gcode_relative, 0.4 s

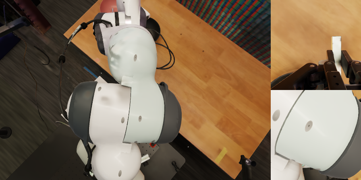R 407 314 126, -9 -13 -99, -68 73 -4, 12. Camera 139 22 1006, 14 14 -98, 71 -71 0

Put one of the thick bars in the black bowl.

G91 G1 X58.5 Y9.0 Z0.2 A-0.4 B2.8 C-13.2 S0.1
